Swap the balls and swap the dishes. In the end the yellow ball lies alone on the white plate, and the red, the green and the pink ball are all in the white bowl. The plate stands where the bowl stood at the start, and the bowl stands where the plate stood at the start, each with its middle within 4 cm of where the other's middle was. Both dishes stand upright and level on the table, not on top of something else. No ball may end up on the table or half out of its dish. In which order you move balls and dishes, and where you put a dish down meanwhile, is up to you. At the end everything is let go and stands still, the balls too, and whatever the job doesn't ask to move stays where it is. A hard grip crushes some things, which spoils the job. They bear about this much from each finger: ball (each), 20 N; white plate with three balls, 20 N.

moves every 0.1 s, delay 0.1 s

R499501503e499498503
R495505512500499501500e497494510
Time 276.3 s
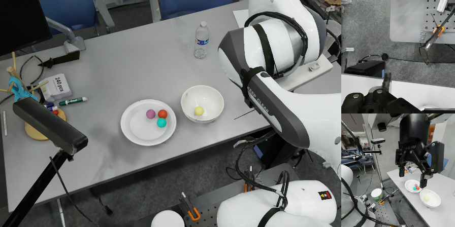C557 R574673365526596487410519460088e571601257

R488511525501499502500e494487523
R482518536501499503500e491482535
R478524545501498503500e488480545
R474530551502498504500e486481553
R471538556502498505500e484483561
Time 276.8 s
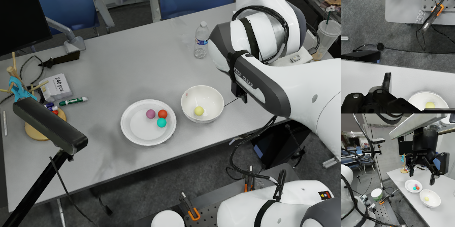C557 R566682382522597489411516458088e568595272

R469546557502499505500e483488567
R468553557502500506500e482494572
R467560555503500506500e482501574
R469565550503501506500e482508572
R471568544503502506500e483515570
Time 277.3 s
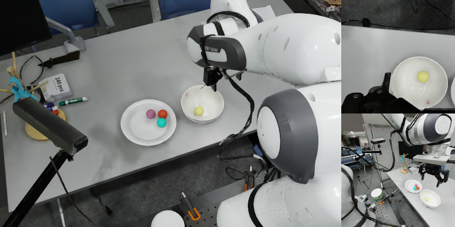C557 R550709410512599494410509458088e560591307

R473568538503502506500e484521567
R478566532503502505500e486525560
R480562524502503505500e488527552
R484555518502503504500e490526544
R488545514502502503500e493523534
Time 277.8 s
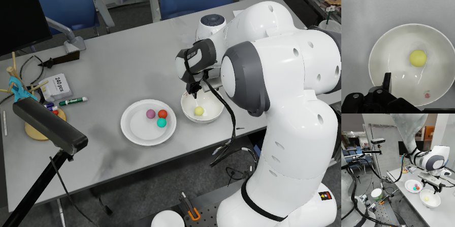C557 R538744427503600498408502462088e553602338

R492533508e495518524
R495518505501501502500e497511513
R498505502e499504504
hold
hold
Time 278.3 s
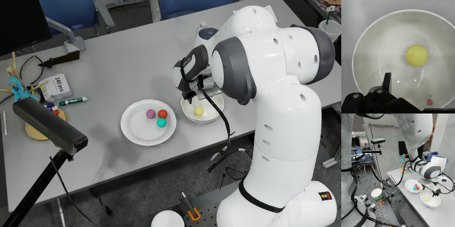C557 R535757430500600500407500464088e550609348

hold
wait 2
R500511500499500499462
R500522500499500499462
R501533502500500499465
R501535504501500500475
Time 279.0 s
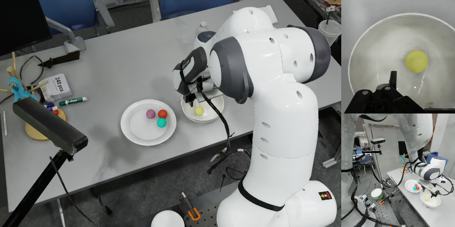C557 R535762429500600499407500464071e550612351

R502532503500500500484
R501531503500500500494
R500523503
R499517502
R499506502500500500489
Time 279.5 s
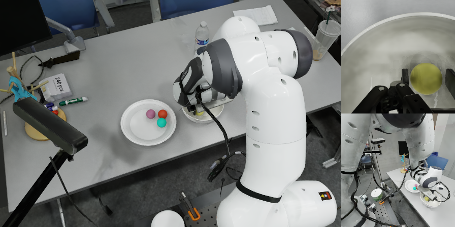C557 R536777429501600499407500464050e548621359

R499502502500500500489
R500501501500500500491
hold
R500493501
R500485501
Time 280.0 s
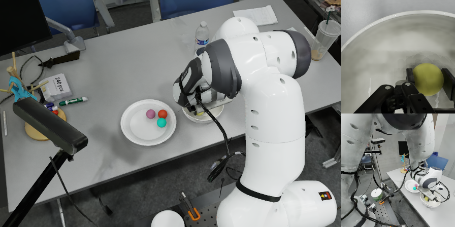C557 R536777430501600499407500464039e548621359

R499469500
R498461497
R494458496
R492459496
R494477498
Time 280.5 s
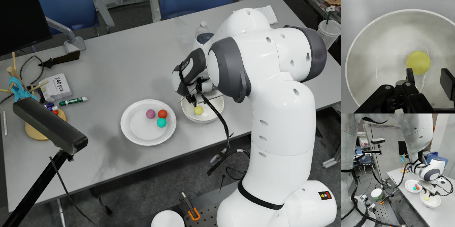C557 R534760430501600499407500463039e549612351

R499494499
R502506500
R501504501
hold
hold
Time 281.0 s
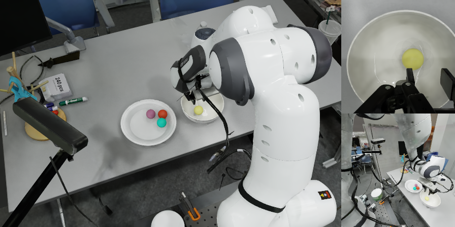C557 R533757429501600499407500464039e549610349

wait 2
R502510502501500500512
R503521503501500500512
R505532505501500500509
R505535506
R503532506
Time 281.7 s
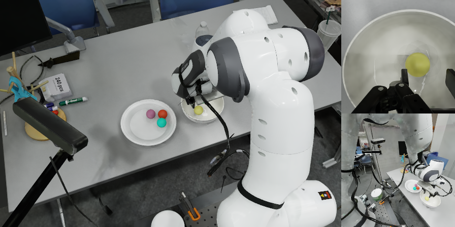C557 R535766430501600500407501464051e549614353

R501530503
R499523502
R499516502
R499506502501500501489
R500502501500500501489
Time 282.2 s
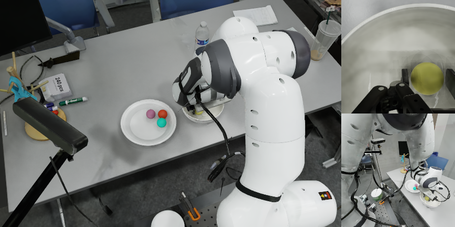C557 R535777431501600500407501464049e548622360

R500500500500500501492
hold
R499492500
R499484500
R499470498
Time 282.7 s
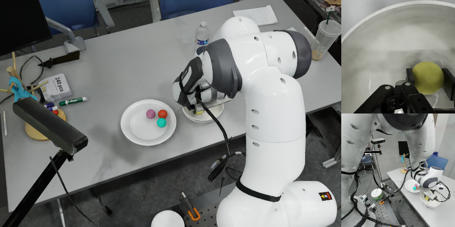C557 R535776431500600500407500464040e548621359

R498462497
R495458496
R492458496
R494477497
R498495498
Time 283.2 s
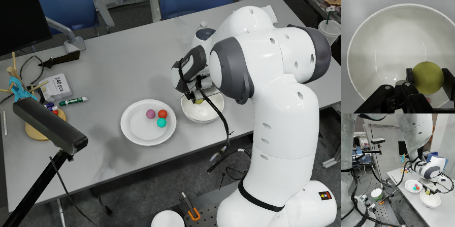C557 R533756431500600500407500463040e550610349

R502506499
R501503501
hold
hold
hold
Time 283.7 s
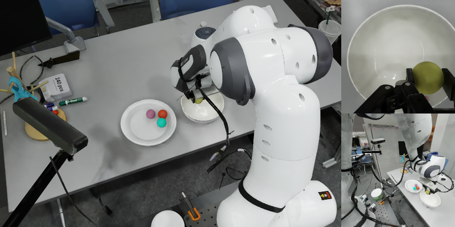C557 R533756430500600500407500464040e548610348

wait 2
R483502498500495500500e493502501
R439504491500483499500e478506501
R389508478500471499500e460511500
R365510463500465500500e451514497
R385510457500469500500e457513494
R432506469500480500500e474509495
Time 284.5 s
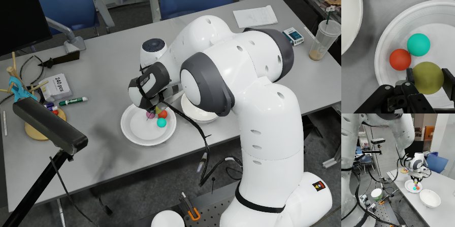C557 R487759418500600500432500427040e535613347

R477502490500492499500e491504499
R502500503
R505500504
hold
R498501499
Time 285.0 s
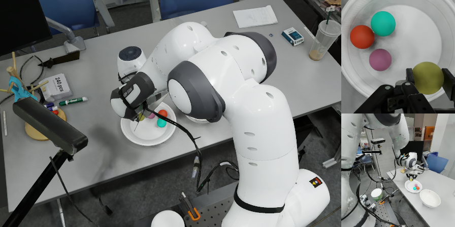C557 R476760413500600500442500419040e529615346

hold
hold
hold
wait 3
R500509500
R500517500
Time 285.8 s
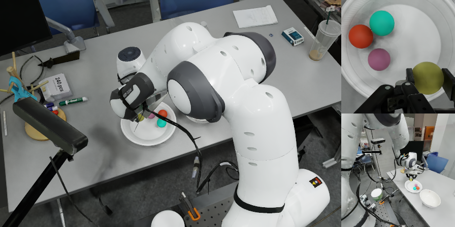C557 R475761413501600500442500419040e528616347

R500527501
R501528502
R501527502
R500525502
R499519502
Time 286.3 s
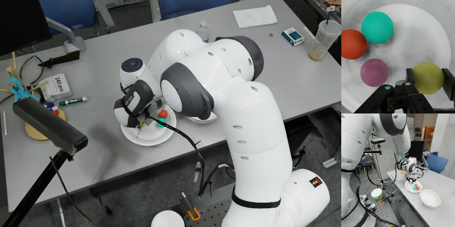C557 R476774413500600500442500419040e525623352

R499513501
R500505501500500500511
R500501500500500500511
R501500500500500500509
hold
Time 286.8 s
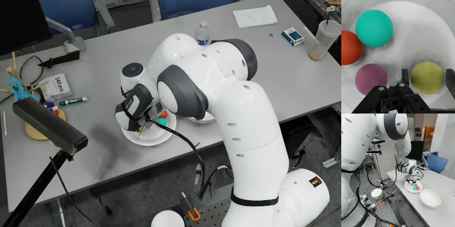C557 R476779414500600500442500419051e524626354

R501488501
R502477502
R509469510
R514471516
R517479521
